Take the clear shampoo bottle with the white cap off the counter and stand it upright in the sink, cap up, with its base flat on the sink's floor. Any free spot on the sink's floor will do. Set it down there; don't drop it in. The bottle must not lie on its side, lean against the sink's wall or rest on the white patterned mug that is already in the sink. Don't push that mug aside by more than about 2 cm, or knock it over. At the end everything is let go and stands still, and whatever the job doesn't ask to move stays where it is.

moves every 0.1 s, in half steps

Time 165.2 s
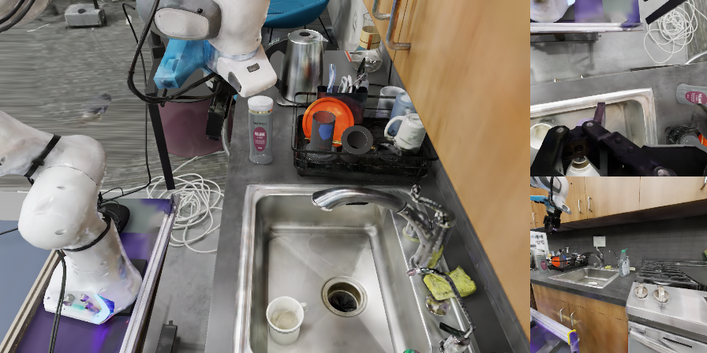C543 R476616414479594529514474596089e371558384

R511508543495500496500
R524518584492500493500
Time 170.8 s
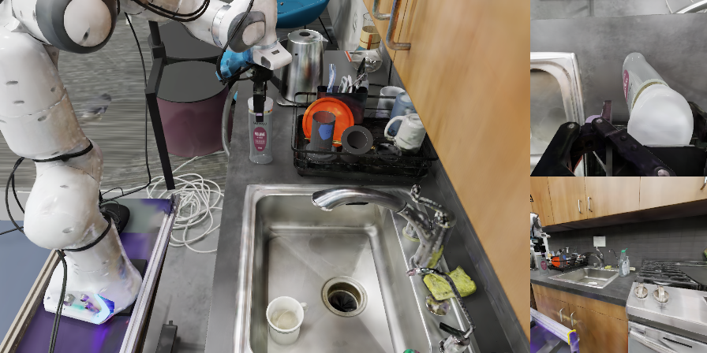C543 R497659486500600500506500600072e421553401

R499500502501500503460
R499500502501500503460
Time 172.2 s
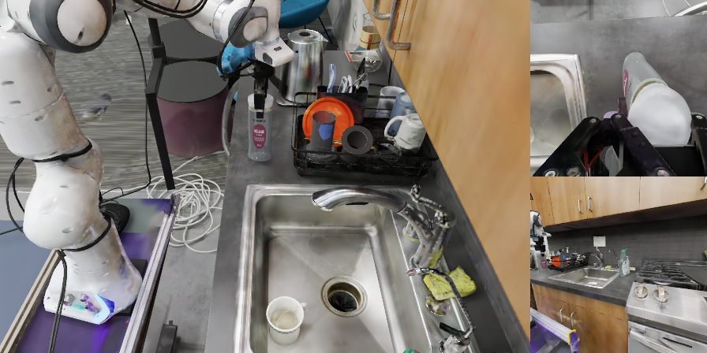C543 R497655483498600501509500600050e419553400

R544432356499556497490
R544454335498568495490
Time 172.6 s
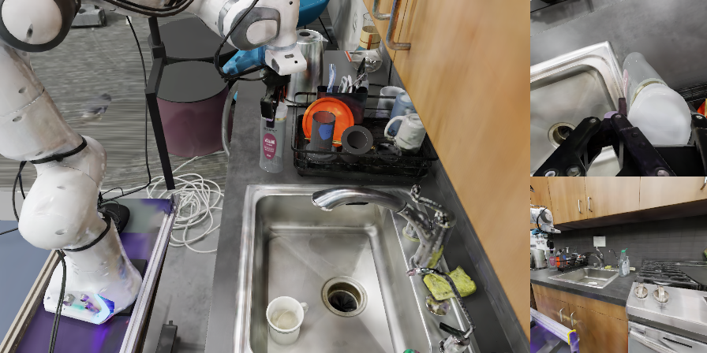C543 R506649461497600501539500592050e410551397

R530486332495582496490
R531486334497582497490
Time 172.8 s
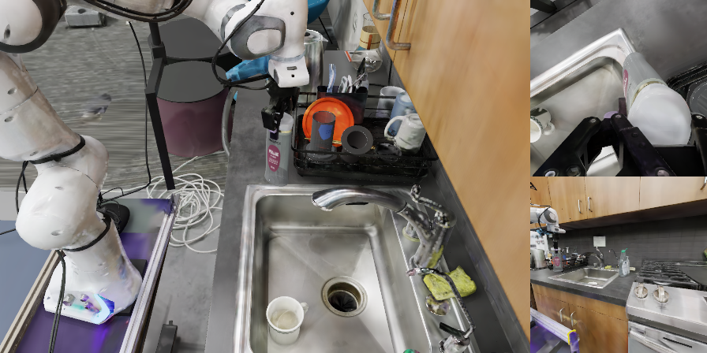C543 R509650449497600501556501583050e408551396

R529498340497582497490
R529514344497582497490
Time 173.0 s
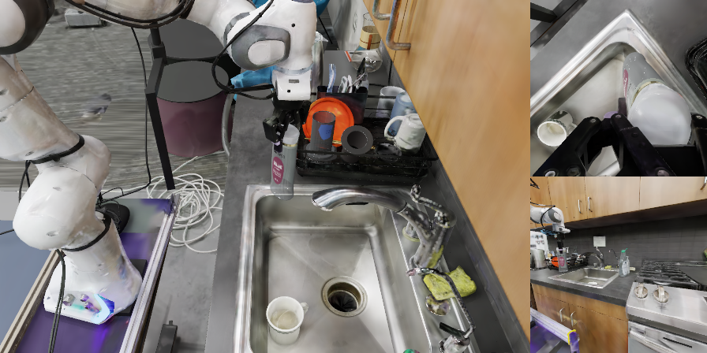C543 R512650436497600501571502570050e406551395

R522558380497578497490
R518600415498572495490
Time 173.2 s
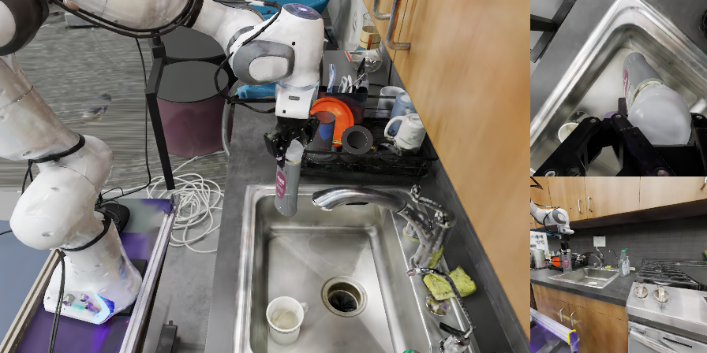C543 R514655426497600501583502556050e406551395

R508626456498550495490
R502640484498530495490
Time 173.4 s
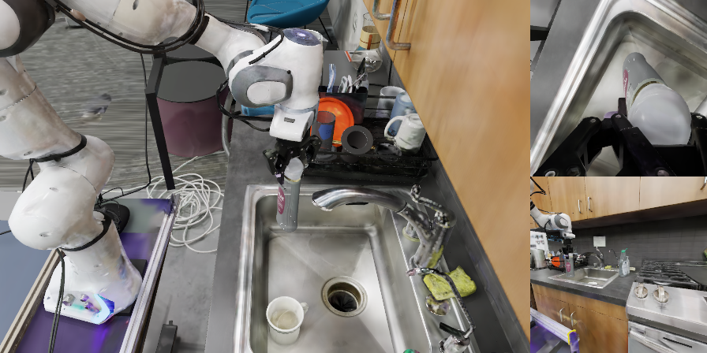C543 R514665423497600502589502545050e409551394

R503622497497516497490
R506600500495510496490
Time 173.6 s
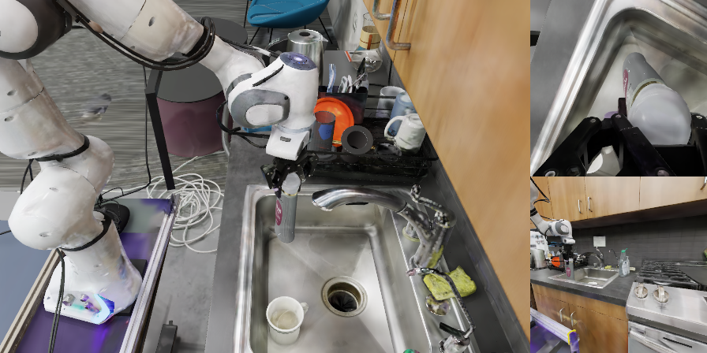C543 R513675423497600502590502543050e414551394

R511558500495506496490
R515524499496504494490
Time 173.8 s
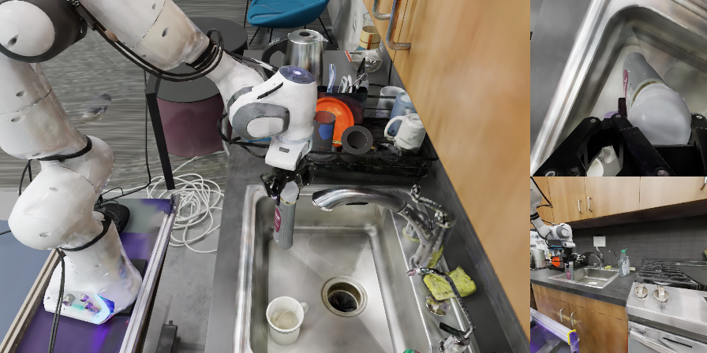C543 R513680423496600502591502542050e418551393

R516500498496504494490
R514490497496504494490
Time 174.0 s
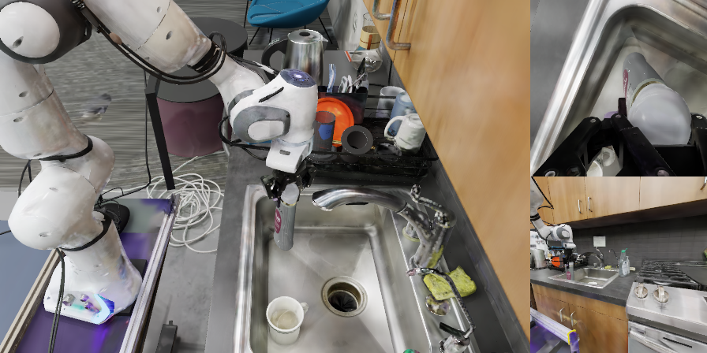C543 R513681423496600502591502542050e419552393

R514488497496504494490
R514488497496504494490
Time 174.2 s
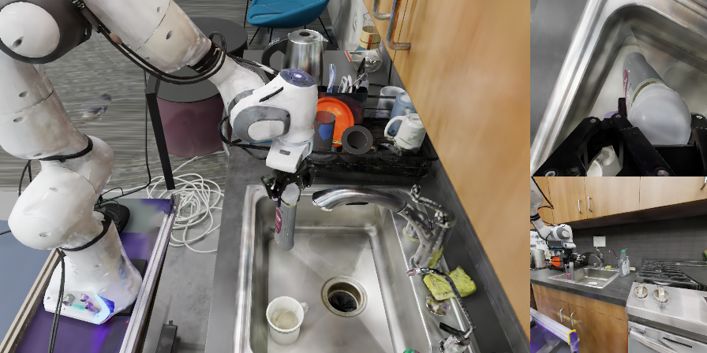C543 R513681423497600502591502541050e419552393

R511488498496504494490
R507490498
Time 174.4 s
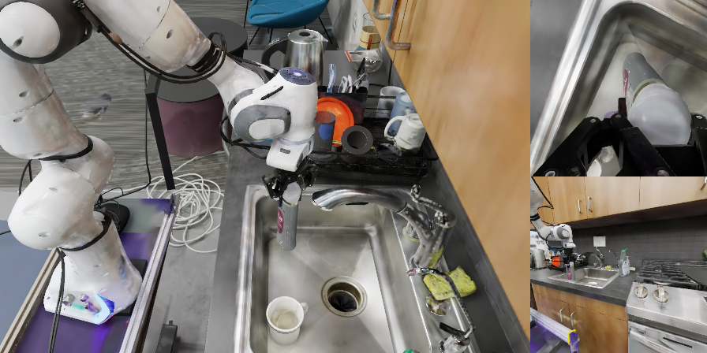C543 R514681423499600501591501541050e419552393

R503492497
R499494497
